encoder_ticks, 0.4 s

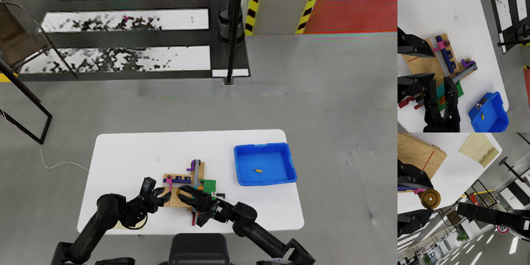R joints -14 -36 49 -105 26 -9 11, 385 90 159, 45 87 -20, 61 -14 78, 41. L joints -4 49 1 -140 103 72 46, 366 154 212, 54 -37 -76, -48 -87 9, 31. Camera 55 -30 1339, 49 2 -87, 1 -100 -2
1886,1641,2609,853,2347,1946,2170,41,2006,2607,2056,459,3223,2870,2569,31

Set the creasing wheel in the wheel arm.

1882,1642,2609,855,2348,1944,2168,0,1973,2632,1997,476,3338,2813,2632,32
